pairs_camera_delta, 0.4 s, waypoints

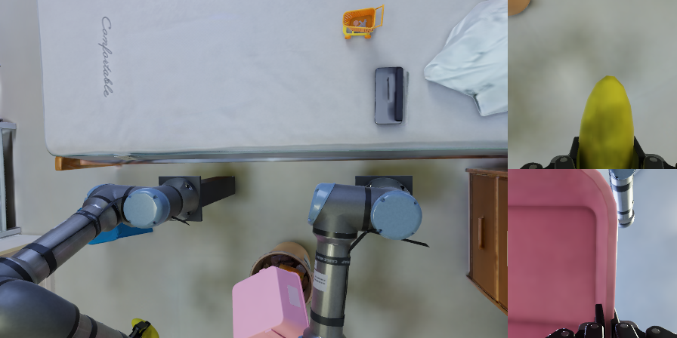R 92 575 1013, -58 -65 -50, -1 62 -79, 7. L -410 603 1177, 24 -4 97, -46 87 16, 46. Camera 1535, -25 5 -97

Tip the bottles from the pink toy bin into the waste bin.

R: position x=-82 y=-127 z=-64 rotation rx=-13.5 ry=+12.7 rz=+26.3 grip=-7 | L: position x=+0 y=+0 z=+0 grip=-40
